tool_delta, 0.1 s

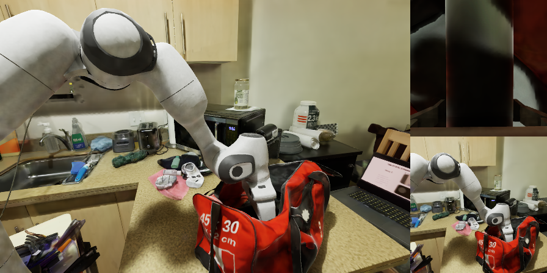R 169 456 486, 11 99 -9, 6 -10 -99, 73. Camera 515, -1 33 94, 100 3 0

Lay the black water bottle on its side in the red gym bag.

R479519502501491510459
